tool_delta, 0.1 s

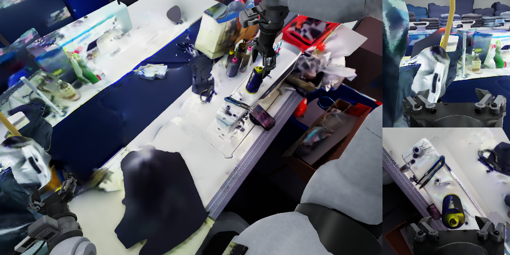R 252 514 526, 13 99 4, -25 0 97, 86. L -467 628 147, -62 30 72, 76 0 65, 90. Camera 852, 0 88 48, 100 0 0

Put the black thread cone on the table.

R499499509500499500499
